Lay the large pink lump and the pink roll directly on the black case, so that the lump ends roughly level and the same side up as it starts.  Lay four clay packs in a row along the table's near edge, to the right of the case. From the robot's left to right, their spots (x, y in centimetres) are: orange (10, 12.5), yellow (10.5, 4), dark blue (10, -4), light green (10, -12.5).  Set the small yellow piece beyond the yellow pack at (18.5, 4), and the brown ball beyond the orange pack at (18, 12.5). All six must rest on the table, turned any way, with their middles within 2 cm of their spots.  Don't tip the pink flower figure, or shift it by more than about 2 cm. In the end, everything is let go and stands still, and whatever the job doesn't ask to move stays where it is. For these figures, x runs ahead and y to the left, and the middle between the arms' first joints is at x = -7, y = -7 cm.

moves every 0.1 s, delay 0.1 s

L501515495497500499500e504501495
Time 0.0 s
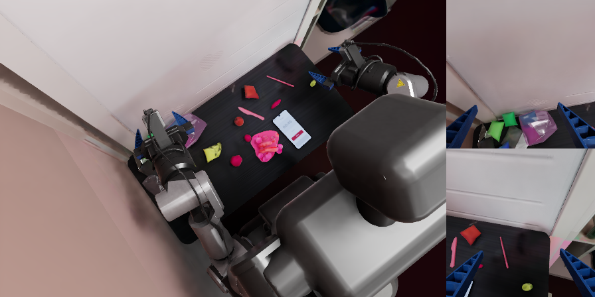C580 R579765366436557551563502577101e635724265 L456733308461557572588500547101e511730213

L507552482491499495500e515501483
L518596462483498490500e529501470
L532622442477499486500e539497462
L545623429476500485500e541493462
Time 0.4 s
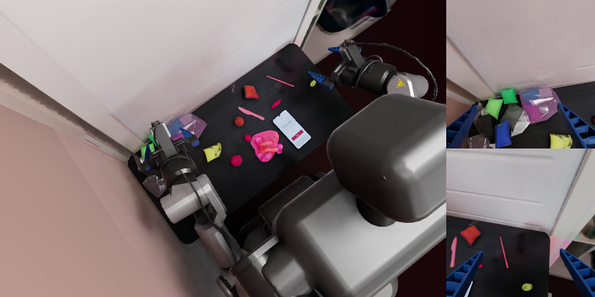C580 R579765366436557551563502577101e635724265 L462766295468575558588501548101e519730205

L548601430479500487500e537491467
L537564450487500491500e525492479
L517525479495500497500e511496491
L505505495
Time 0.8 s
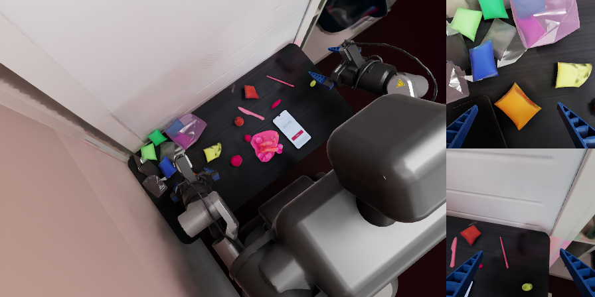C580 R579765366436557551563502577101e635724265 L476794275478588541588500548101e529728195

hold
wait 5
Le500500501
L500501500499503500500e499501501
L499502499499507501500e498501502
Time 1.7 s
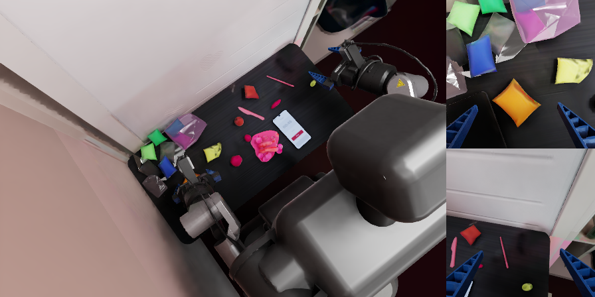C580 R579765366436557551563502577101e635724265 L477794275478588541589500546101e529727195

L499504498498509501500e498501502
L499505497498511502500e498501502
L499505498498514502500e497501502
L499505497498515502500e497501503
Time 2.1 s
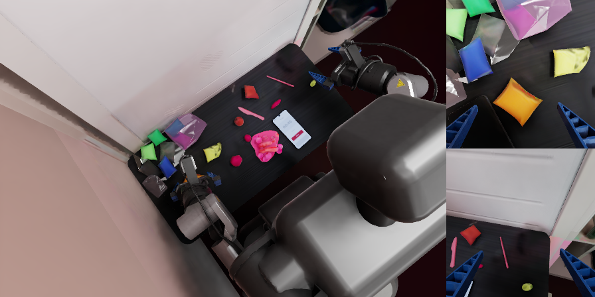C580 R579765366436557551563502577101e635724265 L477795274483589543595504530101e529728195

L499504498498516503500e497501503
L499504498499517503500e497501502
L499504499500517503500e497501502
L498504498500516504500e497501503
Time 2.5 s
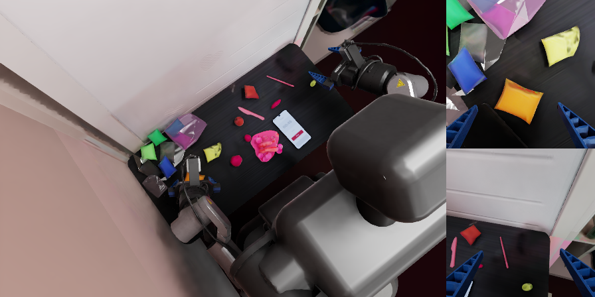C580 R579765366436557551563502577101e635724265 L476797273490589545599510504101e528728196

L499503499500516504500e497501503
L499502499501515503500e497501503
L499501500501514503500e497501503
L499501500501512503500e497501503
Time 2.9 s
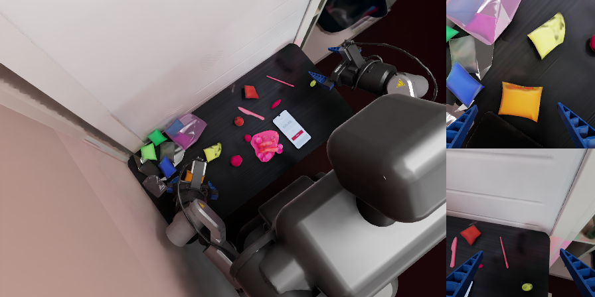C580 R579765366436557551563502577101e635724265 L476797273495588548597516481101e527728197

L499501501502510502500e497501502
L499501500501507501500e498501502
L499500500500503501500e499500501
Le499500501
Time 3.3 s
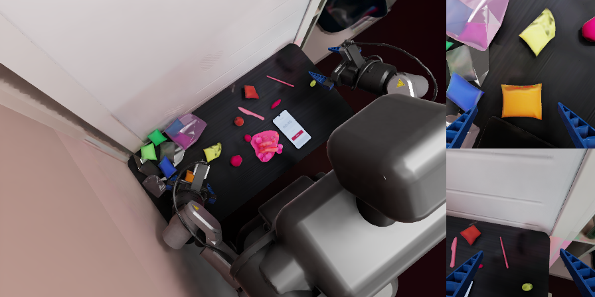C580 R579765366436557551563502577101e635724265 L476797273498587549594519471101e526729198

hold
hold
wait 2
L500509502497500496480
L500517503493500493480
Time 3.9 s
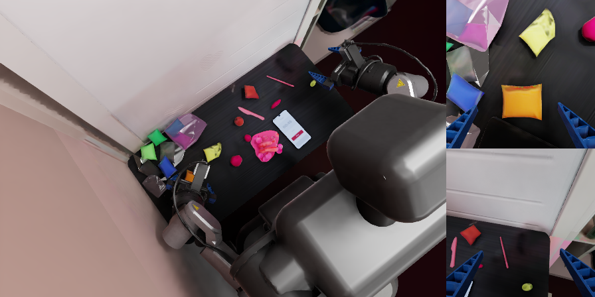C580 R579765366436557551563502577101e635724265 L476799274500588548594516471093e524729198

L498521504493500494489e469501506
L499522504494500495500e468499502
L500519500496501497500
L500513502
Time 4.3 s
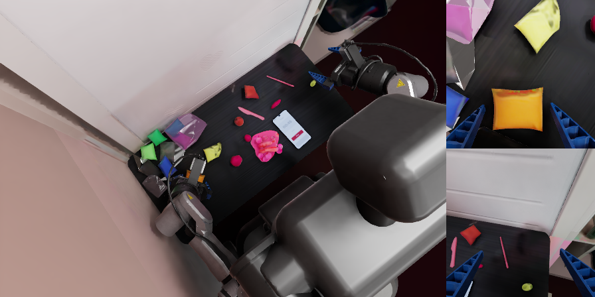C580 R579765366436557551563502577101e635724265 L476807275506591541595507470082e515729201

L500507500
L500502500e492497494
Le492497494
L500501498
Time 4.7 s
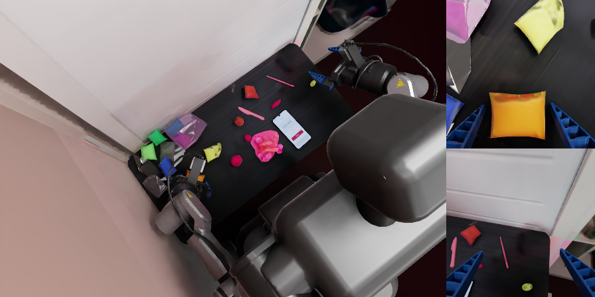C580 R579765366436557551563502577101e635724265 L476808275506591541595507470082e513729201

hold
hold
hold
L500501499500500500460
L500501499500500500460
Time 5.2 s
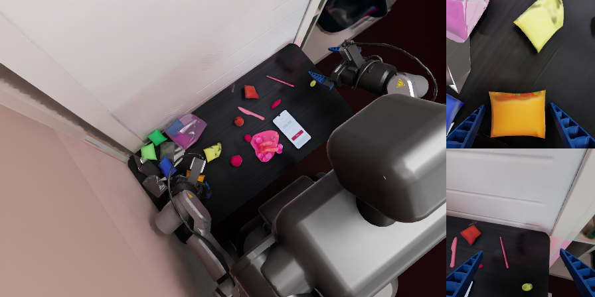C580 R579765366436557551563502577101e635724265 L476809275507591541595506470068e513729200

L500500500500500500460
L500500500500501500460
L500500500500501500460
L500500500500500500460
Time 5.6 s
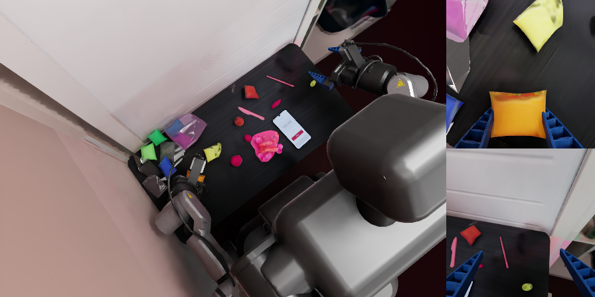C580 R579765366436557551563502577101e635724265 L476809275507591541595506470054e513728200

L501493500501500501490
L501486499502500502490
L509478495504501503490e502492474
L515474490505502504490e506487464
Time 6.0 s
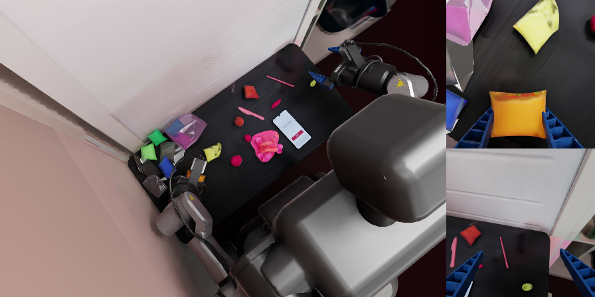C580 R579765366436557551563502577101e635724265 L477803275504590544595510470054e515727195

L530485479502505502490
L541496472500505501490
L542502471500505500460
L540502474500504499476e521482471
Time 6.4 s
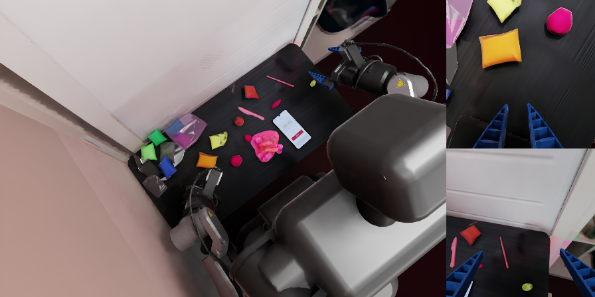C580 R579765366436557551563502577101e635724265 L491800265505589545592513464007e521722183

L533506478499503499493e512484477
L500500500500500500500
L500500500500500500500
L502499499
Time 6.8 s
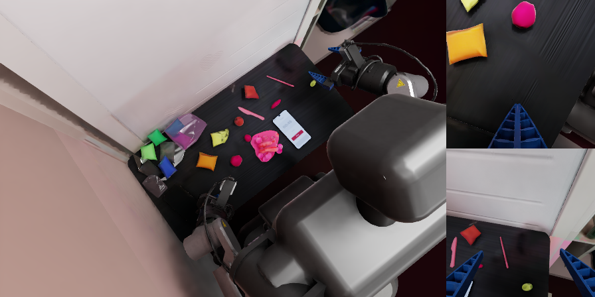C580 R579765366436557551563502577101e635724265 L496801261506589545592513462000e525718177

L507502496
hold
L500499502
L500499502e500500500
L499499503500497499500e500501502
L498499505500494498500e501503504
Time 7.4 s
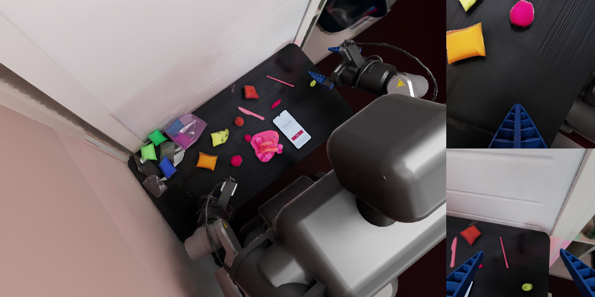C580 R579765366436557551563502577101e635724265 L498801260506590544592511464000e525718177

L497500508500491498500e501504505
L495501509500488497500e500505507
L496501511500487496500e500506508
L495501512499485495500e500507510
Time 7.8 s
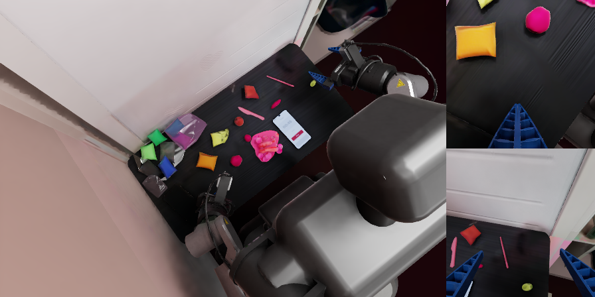C580 R579765366436557551563502577101e635724265 L496802263503590544598507480000e526720180

L496501514500483495500e500507511
L495500515500481495500e501507511
L495500516500480494500e501507513
L494499518501479494500e501508514
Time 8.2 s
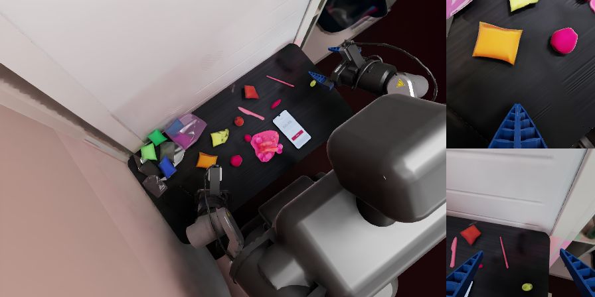C580 R579765366436557551563502577101e635724265 L494802269498590544600498508000e526723184

L494499518501479494500e501507514
L495498518502479493500e501507514
L495498519502478493500e501507515
L494498519502478494500e501506515
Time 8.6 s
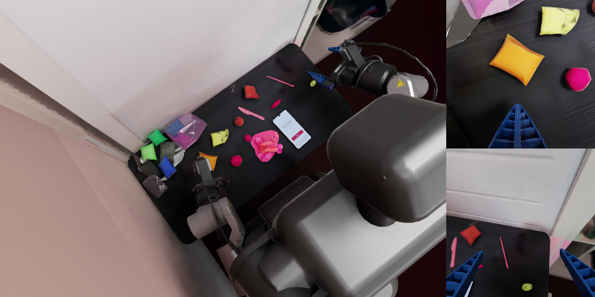C580 R579765366436557551563502577101e635724265 L491801276492589544591488541000e526726190

L495496520503480494500e501506515
L496496518503481494500e501505514
L496496517503481494500e500505513
L496496516503482495500e500504513
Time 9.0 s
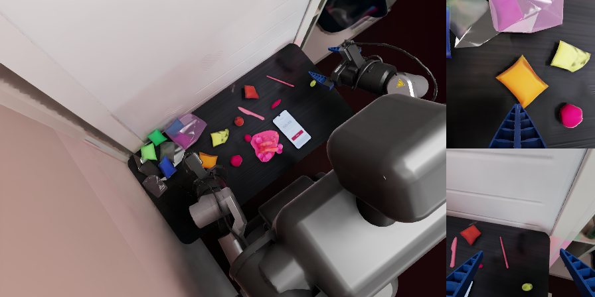C580 R579765366436557551563502577101e635724265 L489800283486588545573478565000e527728196

L497496515503484495500e501504512
L498496514502486495500e500503511
L497497512502488496500e500503510
L498497510502491497500e501502507
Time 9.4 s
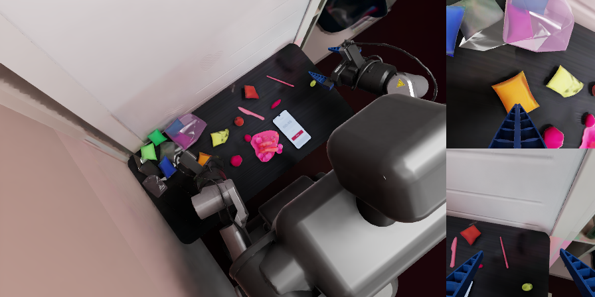C580 R579765366436557551563502577101e635724265 L488798289482588544555472579000e527729200

L499498506502493498500e501501505
L500499504501496499500e500501502
Le500500501
hold
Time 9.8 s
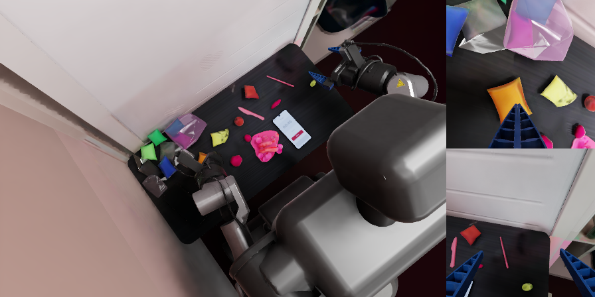C580 R579765366436557551563502577101e635724265 L487797291481587545549469581000e527730201

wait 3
L500500500500500500540
L500500500500500500540
L500500500500500500540
L500500500500500500540
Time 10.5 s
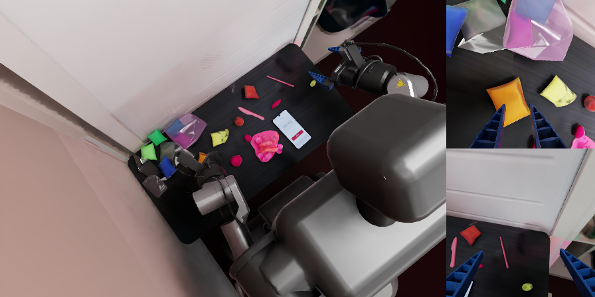C580 R579765366436557551563502577101e635724265 L487797291481588544549469581043e527730201

L499500500500500500527
L499500500500500500512
hold
hold
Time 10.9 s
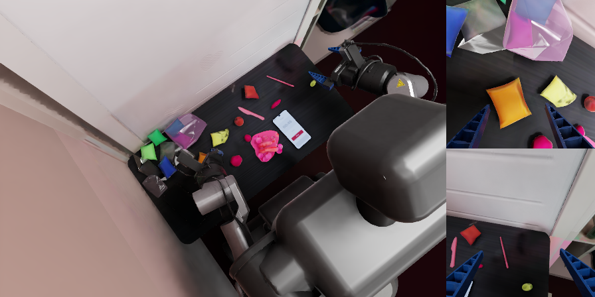C580 R579765366436557551563502577101e635724265 L487797291481587545549469581070e527730202

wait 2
L500504499495500499500
L500509499490501498500
L500511503486501497500e470504525
L500513503483500496500e462503532
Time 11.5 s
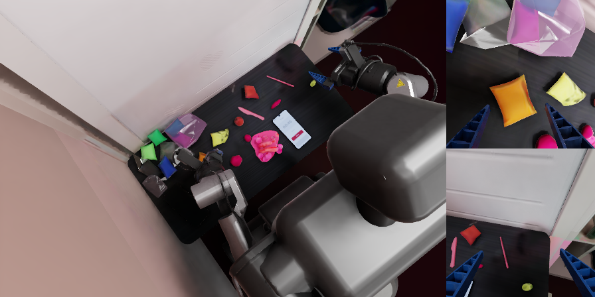C580 R579765366436557551563502577101e635724265 L488801289485594532548479585070e523731208

L498514504487502498500
L499515505493501499500
L501514502497500499500
L501511502e480497499
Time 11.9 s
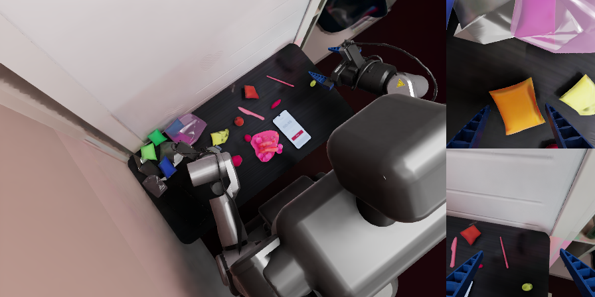C580 R579765366436557551563502577101e635724265 L487807290487597519549489587070e514731215

L501506501e480497496
L498502499
L501500502
hold
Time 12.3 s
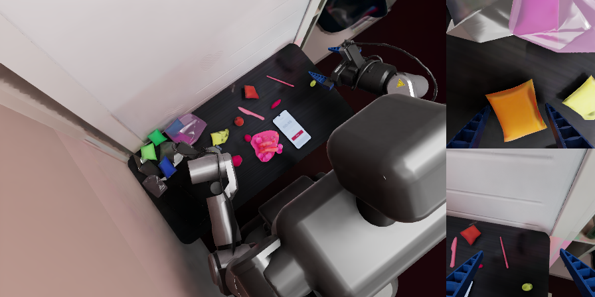C580 R579765366436557551563502577101e635724265 L487809290487597519549489587070e510730215

hold
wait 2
L500500500500500500460
L500500500500500500460
L500500500500500500460
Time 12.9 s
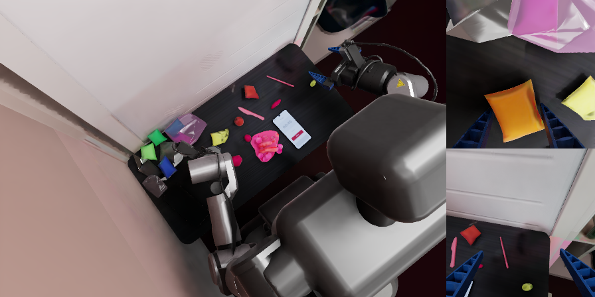C580 R579765366436557551563502577101e635724265 L488809291487597519549489587046e510730215

L500500500500500500460
L500500500500500500460
L500500500500500500460
L500491500
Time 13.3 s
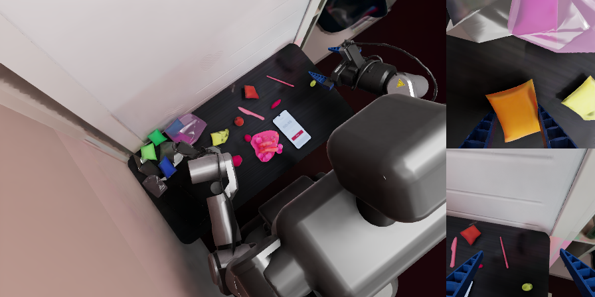C580 R579765366436557551563502577101e635724265 L488809291487597519549489587046e509730214

L500482500
L503477500507500502490e491496478
L505477498514500503490e497495462
L505489495508501502490
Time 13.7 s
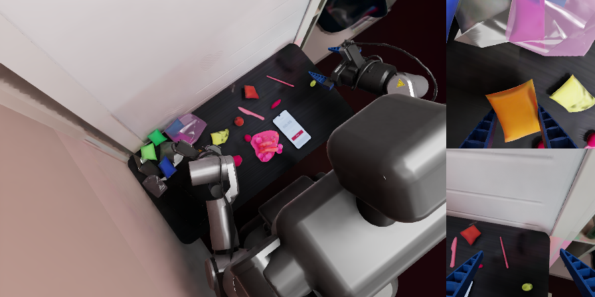C580 R579765366436557551563502577101e635724265 L488800291485594529549482585046e508730210

L502498496
hold
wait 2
L502500499500501500490e502500498
L504501495500503500490e505500496
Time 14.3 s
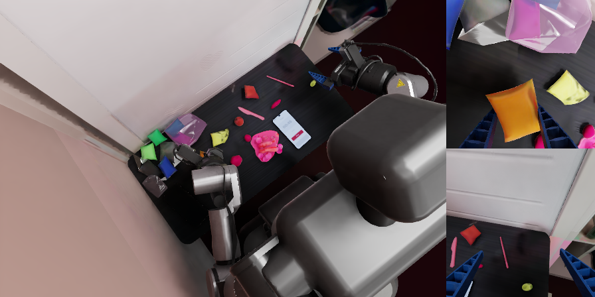C580 R579765366436557551563502577101e635724265 L489800290485594530549481585046e509729205

L508502489499506499490e510500492
L511503483498509499490e514500488
L513504479498511499490e518499485
L514504475498512499490e521498483
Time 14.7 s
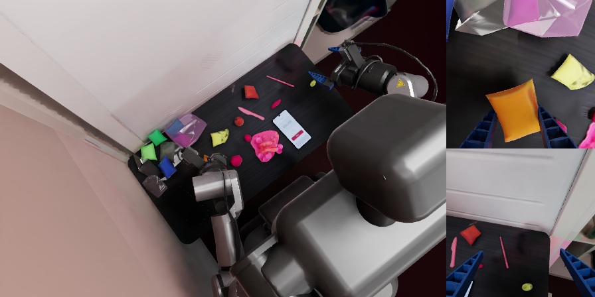C580 R579765366436557551563502577101e635724265 L493801284489595530561483577046e514729200

L514503472498512499490e524497482
L514503470498513500490e526495482
L513502468498513500490e526494482
L512501468498513500490e525492482
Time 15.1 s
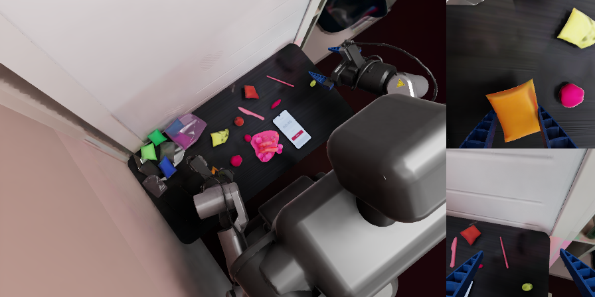C580 R579765366436557551563502577101e635724265 L498802272495596529576485563046e524727193

L510500469498513501490e524492484
L509500470498511501490e523491486
L507499473498509501490e521491488
L505499478498508501490e517492491
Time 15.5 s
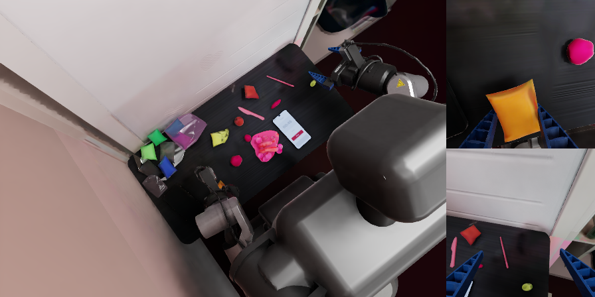C580 R579765366436557551563502577101e635724265 L501802260498596527587488548046e532724187

L504499484499506501490e513494493
L503499490500503500490e508496495
L501499496e504498498
hold
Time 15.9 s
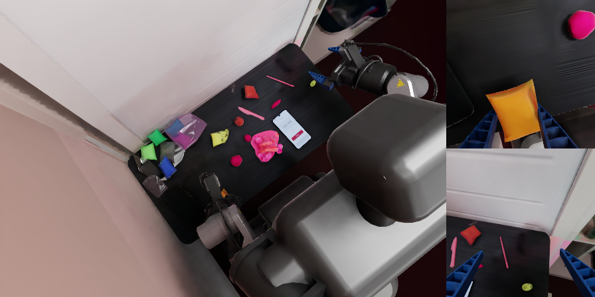C580 R579765366436557551563502577101e635724265 L503802255499597526590489543046e536722185

hold
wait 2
L501505500499500500490
L501510500498500499490
L501514500498500499490e479503498
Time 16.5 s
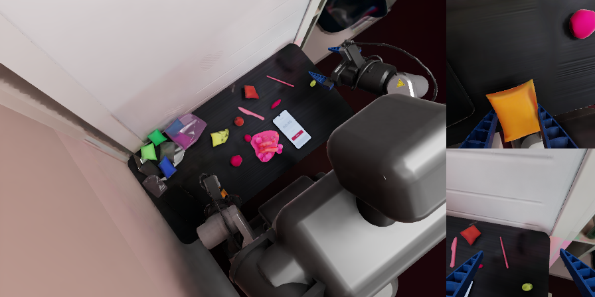C580 R579765366436557551563502577101e635724265 L503804255499597525589489543046e535722185

L500515501498500499490e474502495
L499512499
L499508501
L500505500e488499496
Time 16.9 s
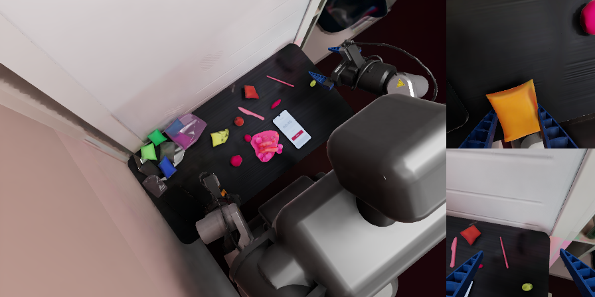C580 R579765366436557551563502577101e635724265 L503808256500597523589489544046e529723184

L500502500e488499496
hold
hold
hold
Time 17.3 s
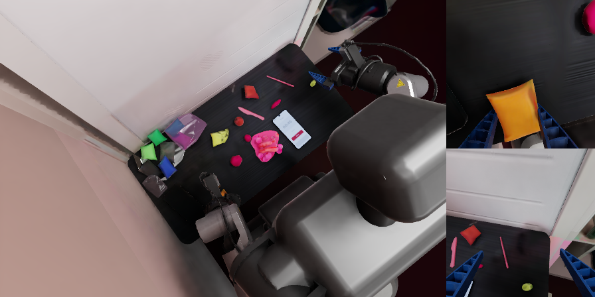C580 R579765366436557551563502577101e635724265 L503808256500597523589489544046e527722184

hold
L500500499500500500520
L500500500500500500520
L500494500502500501516e487494490
L500488500503500502500e487491484
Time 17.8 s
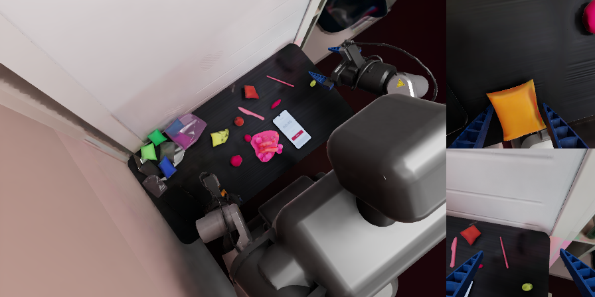C580 R579765366436557551563502577101e635724265 L502808256500597524589489545064e526721182

L500483499505501503500
L501479500506501503500
L500487498503500502500
L499496499
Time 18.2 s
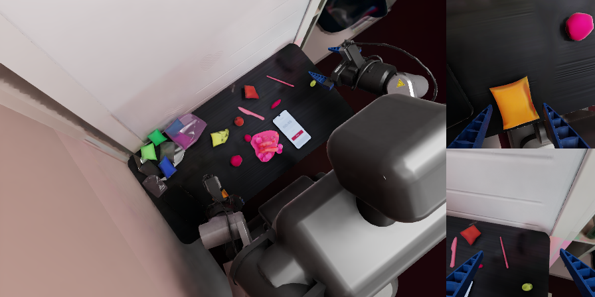C580 R579765366436557551563502577101e635724265 L503801256497595530590489543064e525718177

hold
hold
hold
L500499503501502501500e501501502
L501500510501506501500e501505506
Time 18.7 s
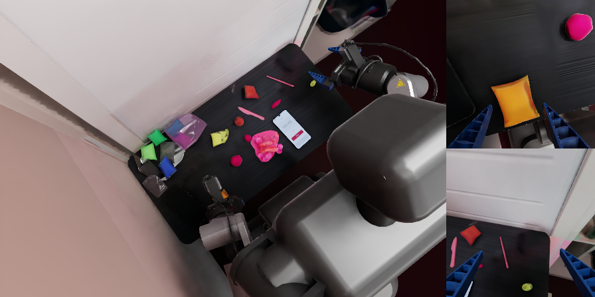C580 R579765366436557551563502577101e635724265 L503801256496595531590490542064e526719177

L504501519502510502500e502509513
L506501529504515503500e503512519
L509500535505519503500e503514523
L510498540505520503500e503515527
